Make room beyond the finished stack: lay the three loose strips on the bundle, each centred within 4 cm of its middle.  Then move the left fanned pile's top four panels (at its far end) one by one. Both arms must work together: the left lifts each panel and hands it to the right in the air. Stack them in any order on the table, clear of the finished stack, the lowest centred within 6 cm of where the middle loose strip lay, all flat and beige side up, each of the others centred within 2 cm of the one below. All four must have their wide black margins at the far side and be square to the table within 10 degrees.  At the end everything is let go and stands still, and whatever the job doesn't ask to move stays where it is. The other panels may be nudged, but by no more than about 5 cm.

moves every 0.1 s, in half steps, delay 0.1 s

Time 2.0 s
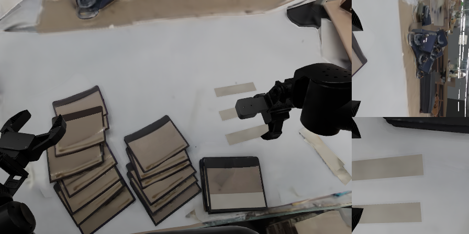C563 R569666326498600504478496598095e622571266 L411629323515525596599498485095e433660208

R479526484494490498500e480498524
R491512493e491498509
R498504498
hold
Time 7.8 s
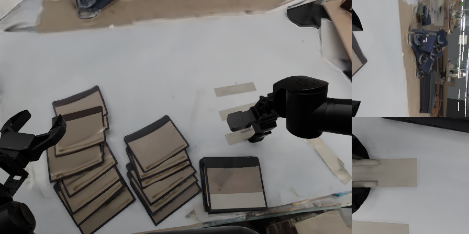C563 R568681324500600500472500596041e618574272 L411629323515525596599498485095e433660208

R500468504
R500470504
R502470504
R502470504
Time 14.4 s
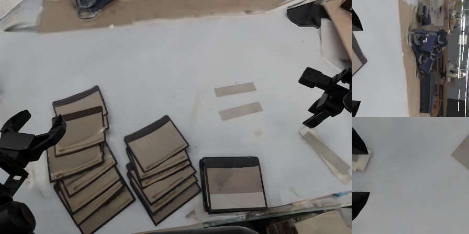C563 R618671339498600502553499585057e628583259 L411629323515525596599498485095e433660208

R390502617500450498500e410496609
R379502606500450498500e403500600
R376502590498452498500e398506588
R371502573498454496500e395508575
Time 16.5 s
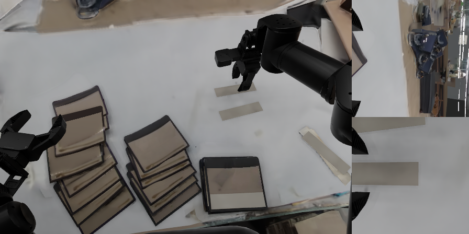C563 R562673374500600500480500598057e584587294 L411629323515525596599498485095e433660208

R500528500
R500526500
R498526500
R500526502
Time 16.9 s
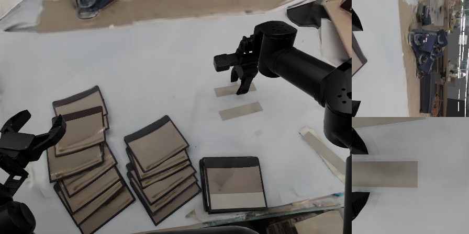C563 R562678374500600500480500598057e582590295 L411629323515525596599498485095e433660208

R498520502
R500512500
R500508502
R500508502
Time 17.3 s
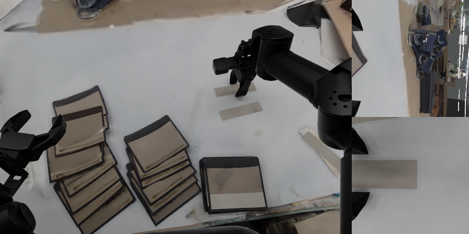C563 R562682374500600499480501598057e581592295 L411629323515525596599498485095e433660208

R498502500500502500488
R498500498500502500488
R498498498500500500478
R500500496500500500483
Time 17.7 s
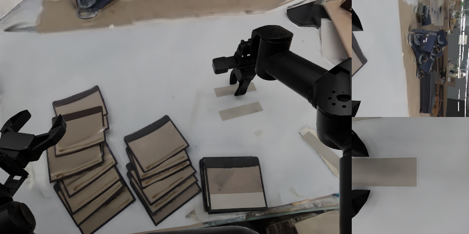C563 R562682375500600500480500598048e581592295 L411629323515525596599498485095e433660208

R502502496500500500488
R502502496498500500493
R502492496498500500493
R502482498500500500493
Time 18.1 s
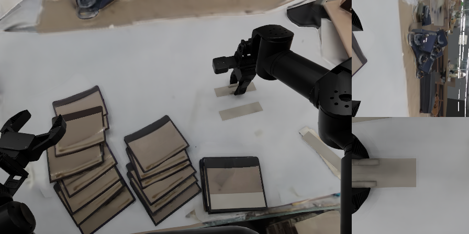C563 R562681374500600500480500598042e581591295 L411629323515525596599498485095e433660208

R502474500
R504472502
R502472502
R502472500
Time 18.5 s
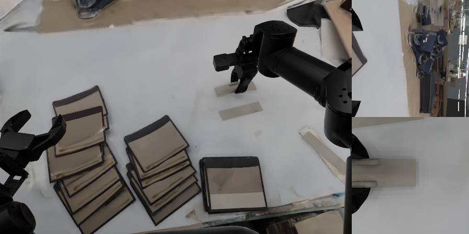C563 R562677374500600500480500598042e583589294 L411629323515525596599498485095e433660208

R502472500
R502472500
R502472502
R504472502
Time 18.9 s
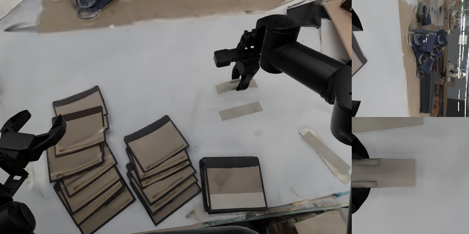C563 R562672374500600500480500598042e584586294 L411629323515525596599498485095e433660208

R504484502
R504494500
hold
hold
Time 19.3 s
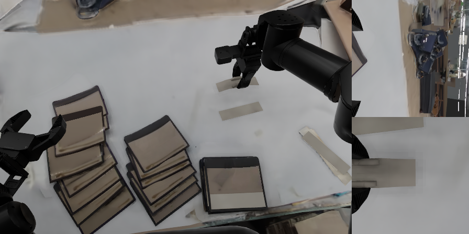C563 R562669374500600500480500598042e585584294 L411629323515525596599498485095e433660208

hold
hold
hold
hold
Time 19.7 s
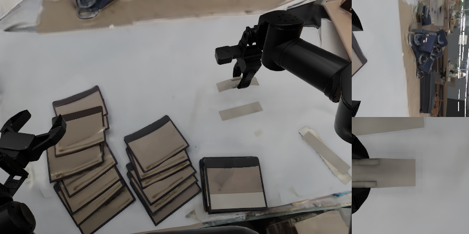C563 R562669374500600500480500598042e586584294 L411629323515525596599498485095e433660208

hold
R506500499500502500490e504500498
R529500494500510500490e521498494
R559500485500520500490e544494484
R586500475500528500490e564492473
R604500461500534502490e582492461
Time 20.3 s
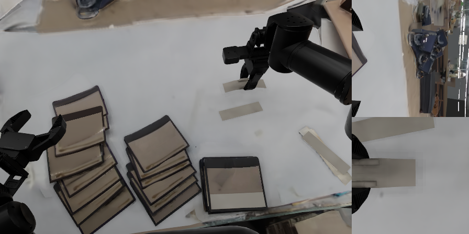C563 R571670372500600500490501600042e592584291 L411629323515525596599498485095e433660208

R617498446500540502490e593494448
R626496430500544502490e600494434
R624496416500546502490e599496420
R619494402500548502490e598500408
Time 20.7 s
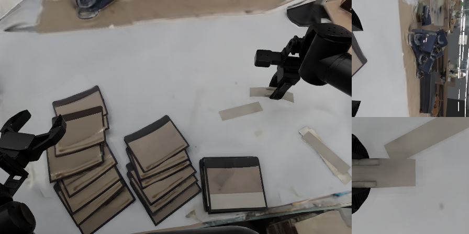C563 R597670360500600499521501598042e610582279 L411629323515525596599498485095e433660208

R610492389502548502490e591504397
R598490382502546502490e582506388
R583490377500544502490e568512387
R566490379500542500490e553514390
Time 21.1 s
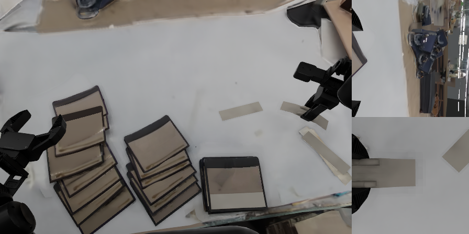C563 R620669336499600499554501584042e628583259 L411629323515525596599498485095e433660208

R554492386502538500490e541514395
R539494395502532500490e530514404
R526494410500526500490e519512421
R514496435500518500490e511512443
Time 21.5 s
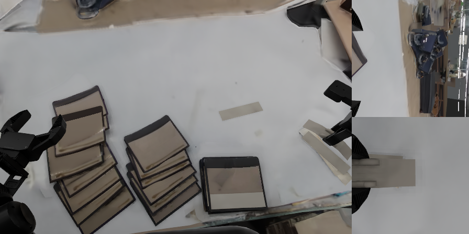C563 R632667313500600500575500567042e636586239 L411629323515525596599498485095e433660208

R507498464500510500490e505510466
R503498488e501504486
hold
hold
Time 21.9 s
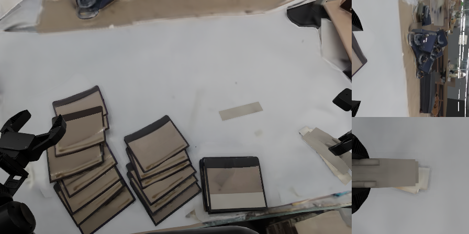C563 R633667306500600500579500561042e637588232 L411629323515525596599498485095e433660208

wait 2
R500508500
R498518500
R498524498
R500524500
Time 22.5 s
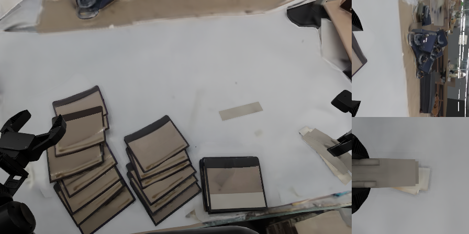C563 R633669306500600500579500561042e637588232 L411629323515525596599498485095e433660208

R500524502
R500524502
R500524500
R500524500
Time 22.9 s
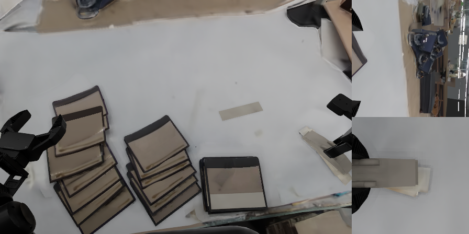C563 R633674306500600500579500561042e637588233 L411629323515525596599498485095e433660208

R498516500
R500514502
R500514502
R500514500
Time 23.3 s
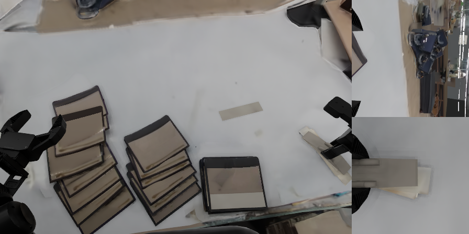C563 R633677306500600500579500561042e637588234 L411629323515525596599498485095e433660208

R498508500502498500517
R498502502502498500517
R500490502500500500514
R502480502500500500506
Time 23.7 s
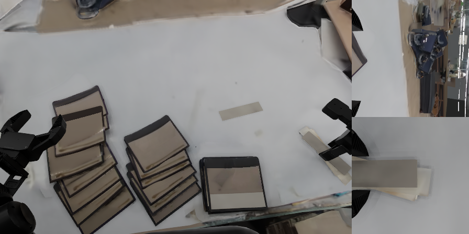C563 R633679306500600500579500562054e637588234 L411629323515525596599498485095e433660208

R500474504
R500476502
R500476502
R500476500
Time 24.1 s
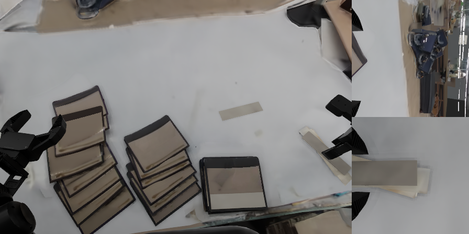C563 R633674306499600500579500562057e637588233 L411629323515525596599498485095e433660208

R500486500
R500496500
hold
hold
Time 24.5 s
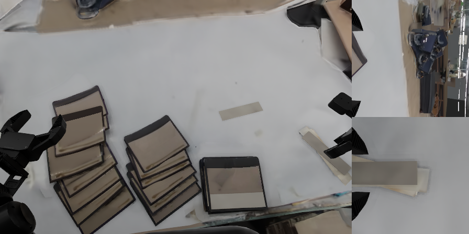C563 R633672306500600500579500562057e637588233 L411629323515525596599498485095e433660208

R493500511500496500500e499498510
R471502540502482500500e495492534
R437502577504464502500e486484565
R405502600504450502500e476478592
R380502612502438502500e462472611
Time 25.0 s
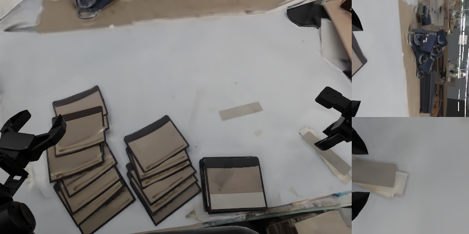C563 R624672317498600502566499575057e635586242 L411629323515525596599498485095e433660208

R360502615502430500500e448462622
R351496606502428498500e434456621
R346496587500428498500e420456614
R354496568498430496500e413458601
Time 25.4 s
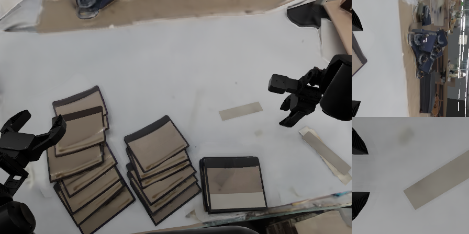C563 R594672339496600502522498598057e624579265 L411629323515525596599498485095e433660208

R369496549499436494500e413460585
R393496533499448494500e420466565
R422496519498462496500e438474545
R455496512498478496500e462484525
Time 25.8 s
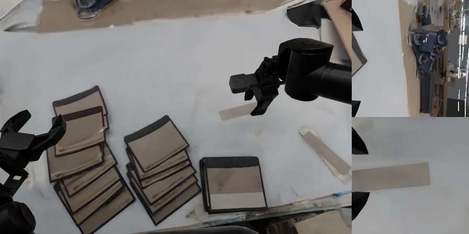C563 R568671348499600500479500598057e608572280 L411629323515525596599498485095e433660208

R485498507500492498500e483494511
hold
hold
hold
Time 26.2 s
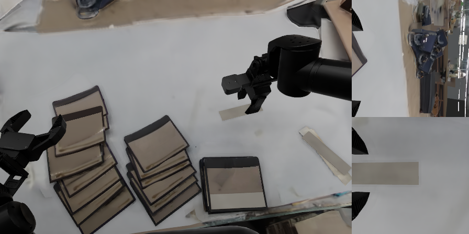C563 R565671349500600500473500596057e604570283 L411629323515525596599498485095e433660208

hold
R500510500
R500522500
R500530498
R500530498
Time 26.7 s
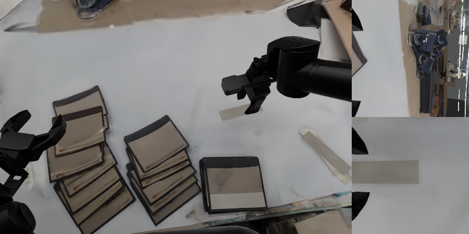C563 R565673349500600500473500596057e604571284 L411629323515525596599498485095e433660208

R500528498
R500530498
R500530498
R500530498
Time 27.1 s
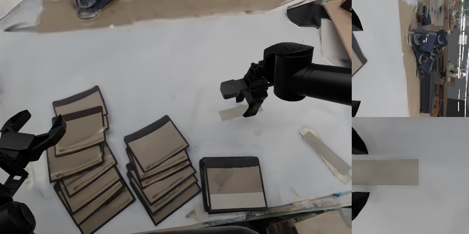C563 R565678349500600500473500596057e603573285 L411629323515525596599498485095e433660208

R498522498
R498514498
R498510500
R498510500
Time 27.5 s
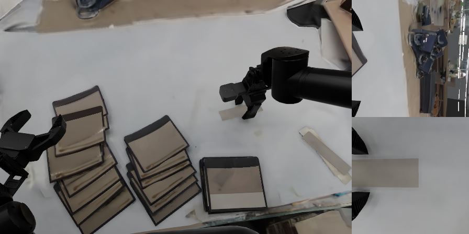C563 R565682349500600500473500596057e602575285 L411629323515525596599498485095e433660208

R498504498498498500488
R498500498498498500488
R498500498500500498478
R498500496500500498484
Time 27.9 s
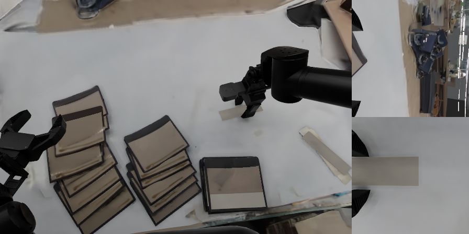C563 R565682350500600500473500596048e602576286 L411629323515525596599498485095e433660208

R499502494498498500489
R501504494498498500494
R502494496498500500494
R502482496500500500494
